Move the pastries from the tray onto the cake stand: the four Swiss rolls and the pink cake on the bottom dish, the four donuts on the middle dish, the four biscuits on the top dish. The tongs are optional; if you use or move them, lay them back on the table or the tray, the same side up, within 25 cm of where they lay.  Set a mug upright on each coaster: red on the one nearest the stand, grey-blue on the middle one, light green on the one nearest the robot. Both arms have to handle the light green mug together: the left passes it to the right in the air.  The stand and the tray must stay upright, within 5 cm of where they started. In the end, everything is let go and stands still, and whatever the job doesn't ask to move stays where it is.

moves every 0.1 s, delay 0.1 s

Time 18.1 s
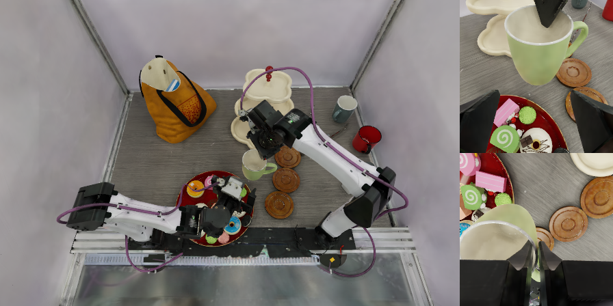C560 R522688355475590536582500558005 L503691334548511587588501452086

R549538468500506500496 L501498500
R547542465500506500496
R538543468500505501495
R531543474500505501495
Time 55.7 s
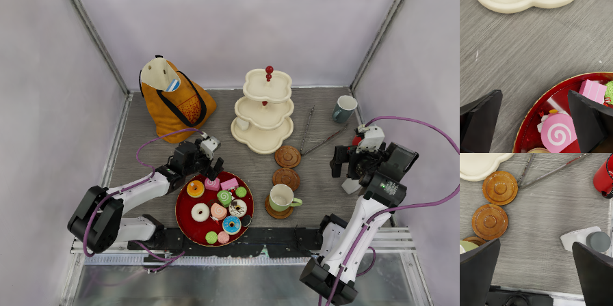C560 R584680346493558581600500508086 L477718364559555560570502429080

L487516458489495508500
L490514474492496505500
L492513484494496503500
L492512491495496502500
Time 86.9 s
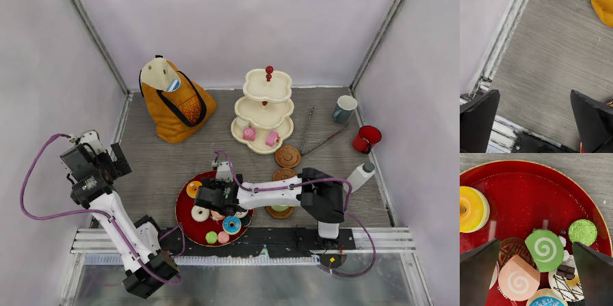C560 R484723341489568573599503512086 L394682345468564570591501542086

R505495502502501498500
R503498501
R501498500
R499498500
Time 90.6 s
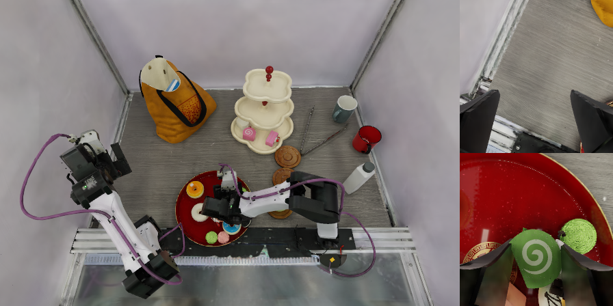C560 R489735341490563577599499513048 L394682345468564570591501542086

R498498499499500501494
R498498499499500501494
R498498499499500501494
R498498500499500501504
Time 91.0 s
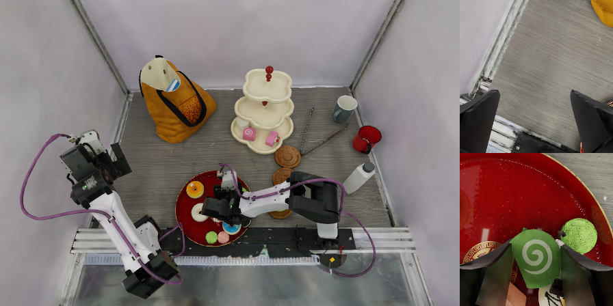C560 R489736340490564577599499514048 L394682345468564570591501542086

R498498500
R498498500
R498498500
R498498500
R498498500
R498498500
R499498500
R499498501
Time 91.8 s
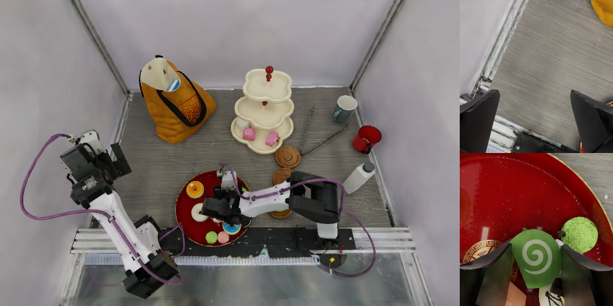C560 R489736340490564576599499514048 L394682345468564570591501542086

R499498501
R499498501
R499498500
R502489500501500500500
R505481499500500498500
R505471500
R504464501
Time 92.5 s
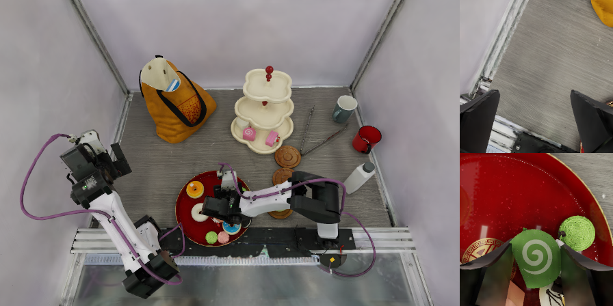C560 R489733339490565575599498514048 L394682345468564570591501542086

R501461502502500500500
R499461503502499500500
R502466510504495501500
R506469517505490502500
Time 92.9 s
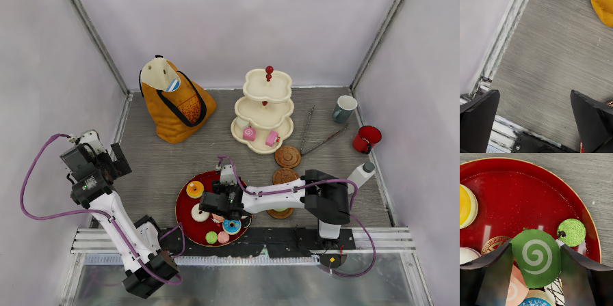C560 R488722340488565575599501515048 L394682345468564570591501542086

R520473529507484501500
R531477541510480502500
R540483549512477502500
R540486552513474503500
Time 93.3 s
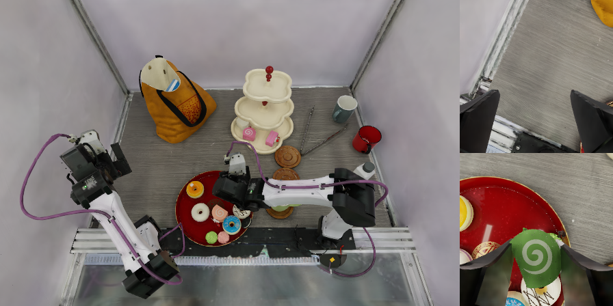C560 R500716349478562576596501527048 L394682345468564570591501542086

R537489550514473504500
R534491549514472504500
R530493543514473504500
R527493540513473505500
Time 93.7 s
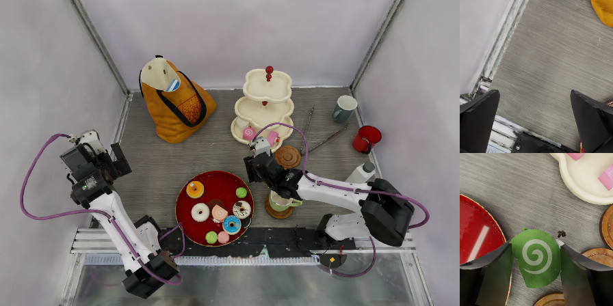C560 R520716366463556574590501544048 L394682345468564570591501542086

R523492536514474505500
R522491535514474505500
R522490534514475506500
R522492535514475506500
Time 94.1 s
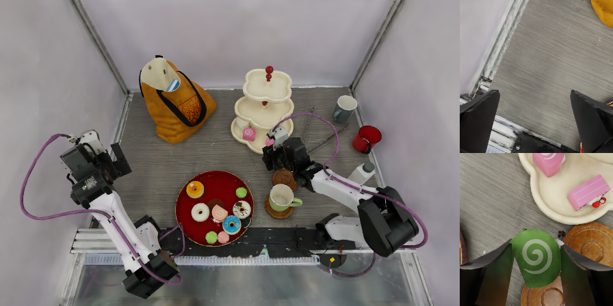C560 R532715377452550572584502554048 L394682345468564570591501542086

R524496536514475506500
R524494539515475506500
R527486547518475508500
R529479554521475510500
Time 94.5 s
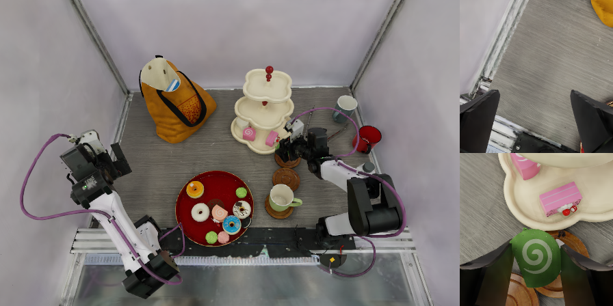C560 R545719388440545566576505565048 L394682345468564570591501542086

R532482553522477511500
R532487548521479511500
R526494537517484509500
R522498530513488507500
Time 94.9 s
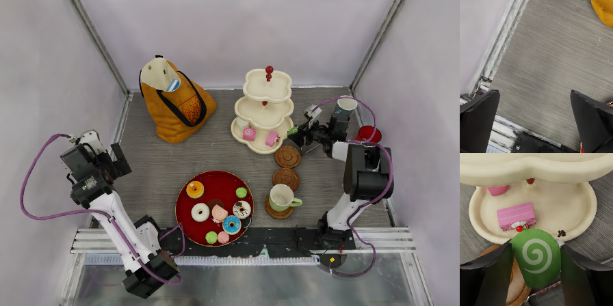C560 R559718405428530563567505574048 L394682345468564570591501542086

R510497517511491504500
R503495508509493502500
R498495502508494501500
R498496502507495500500
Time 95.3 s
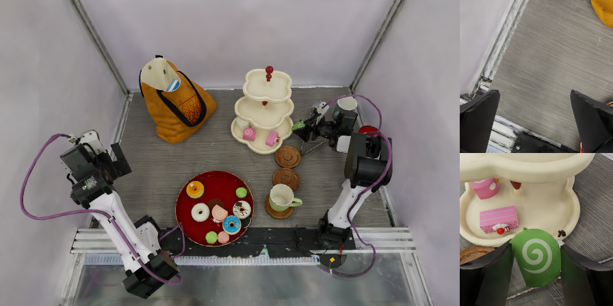C560 R561718409425524561564504577048 L394682345468564570591501542086

R499497502506496500500
R500498502505497500500
R500499502504498500500
R501501502
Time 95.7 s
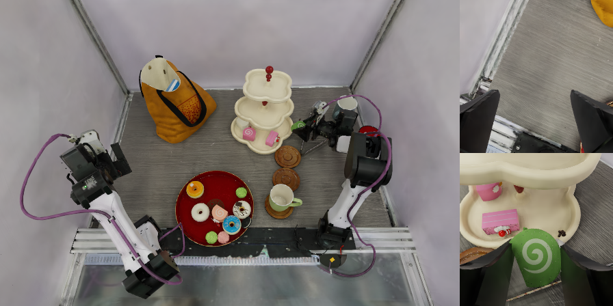C560 R561717409423522560561501579048 L394682345468564570591501542086

hold
hold
hold
hold
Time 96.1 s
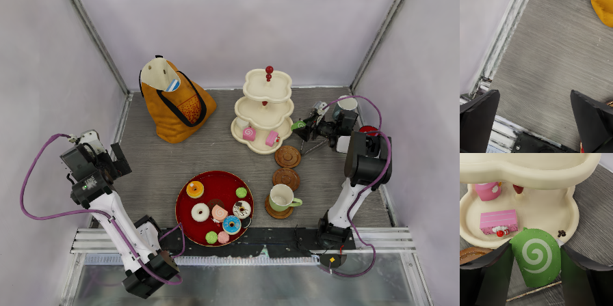C560 R561717409423521560561500579048 L394682345468564570591501542086

hold
R494502508500501500500
R487503515500503500500
R480506521
R474508523499503500500
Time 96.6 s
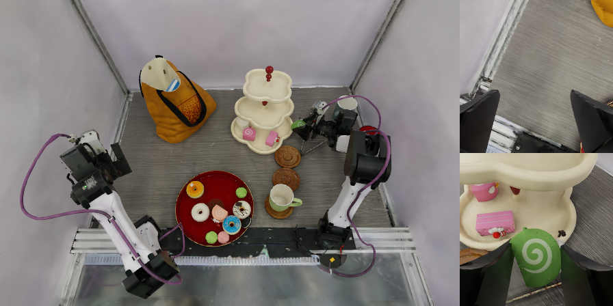C560 R560718412423520560561498579048 L394682345468564570591501542086

R472508523
R474507523499503500500
R479510519499504501500
R483513517500503501500
